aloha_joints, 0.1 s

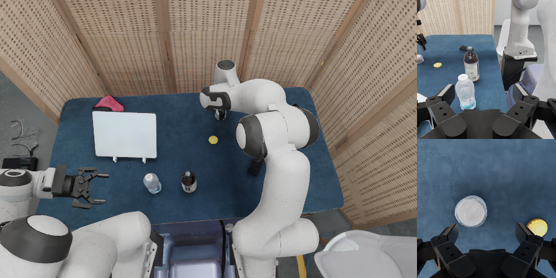R joints 1 32 11 -107 -8 138 59, 626 -125 91, 0 1 -100, -100 -4 0, 85. L joints 18 -25 45 -158 -20 86 102, 179 318 260, 4 -91 -42, -100 -5 0, 85. Camera -82 -31 1149, 46 -3 -89, -2 -100 2
[0.320, -0.442, 0.784, -2.761, -0.348, 1.495, 1.780, 1.00, 0.018, 0.556, 0.190, -1.868, -0.143, 2.412, 1.029, 0.99]

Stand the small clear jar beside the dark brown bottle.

[0.320, -0.442, 0.784, -2.761, -0.348, 1.495, 1.780, 1.00, 0.018, 0.593, 0.184, -1.820, -0.147, 2.399, 1.017, 1.00]
